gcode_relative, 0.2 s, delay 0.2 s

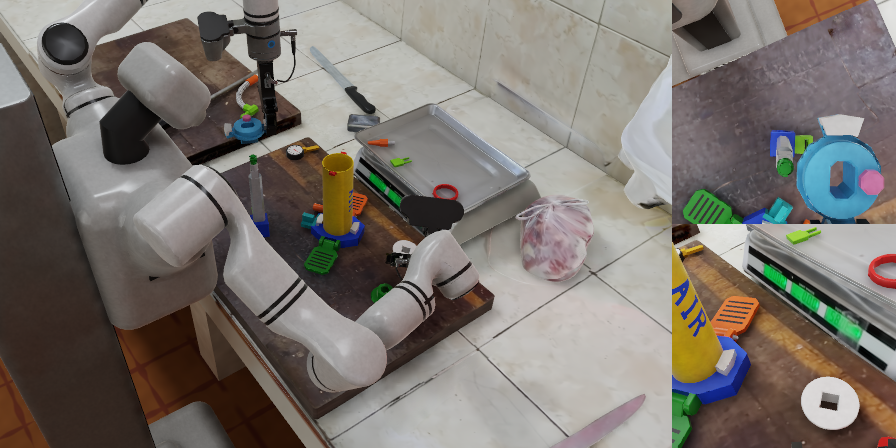R 403 -186 90, 36 62 -70, 79 -60 -12, 61. L 292 108 269, 0 -1 -100, 39 92 -1, 28. Camera -221 -833 1010, 42 60 -68, 82 -58 0

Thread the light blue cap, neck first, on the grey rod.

T1 G91 G1 X0.0 Y0.0 Z0.0 A0.0 B0.0 C0.0 S62.0
T2 G91 G1 X-3.9 Y-8.5 Z2.0 A-0.1 B-0.1 C0.1 S14.5
